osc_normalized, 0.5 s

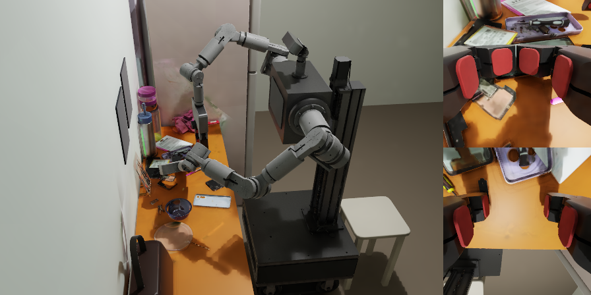R 414 -255 25, -2 -13 -99, 14 -98 12, 106. L 576 -119 18, 19 -79 -58, -98 -21 -3, 1. Camera 493 1561 1273, -8 -82 -56, -99 10 0

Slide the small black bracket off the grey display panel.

[-0.023, -0.005, 0.000, 0.000, 0.000, 0.000, -1.00, 0.000, 0.000, 0.000, 0.000, 0.000, 0.000, 1.00]
